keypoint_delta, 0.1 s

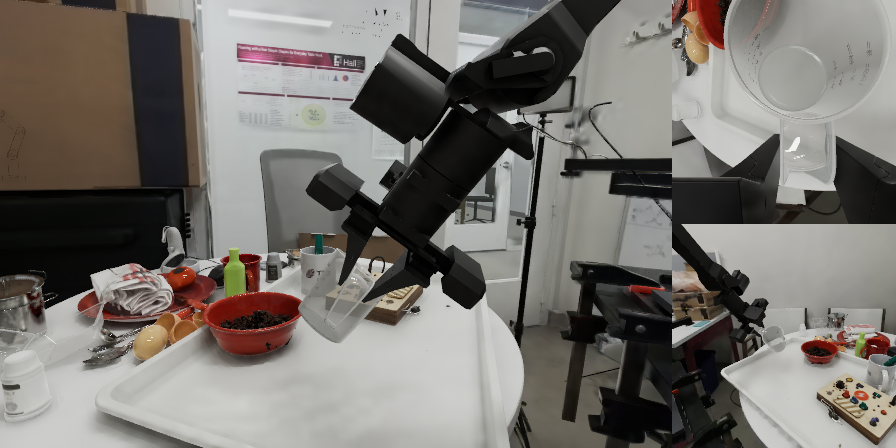R 22 126 354, -52 82 26, 81 56 -15, 22. Camera 301, 0 18 98, 100 -1 0

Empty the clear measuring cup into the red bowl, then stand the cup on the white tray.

R508505469549531500518498517
